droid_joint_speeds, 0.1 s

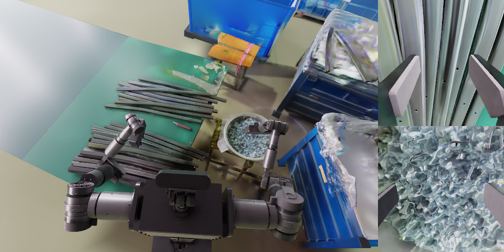R joints 134 -74 -85 -77 13 103 -11, 583 -440 52, 33 1 -94, 4 -100 0, 71. L joints -118 -86 129 -113 -25 128 -132, 451 291 100, 4 -1 -100, 99 -16 4, 40. Camera -127 -9 1345, 49 0 -87, 5 -100 3

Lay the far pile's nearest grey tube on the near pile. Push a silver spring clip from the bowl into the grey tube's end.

[0.00, -0.24, 0.01, 0.17, -0.57, 0.36, 0.99, 0.53, -0.37, 0.08, -0.10, 0.83, 0.03, -0.71, 0.43, 0.52]
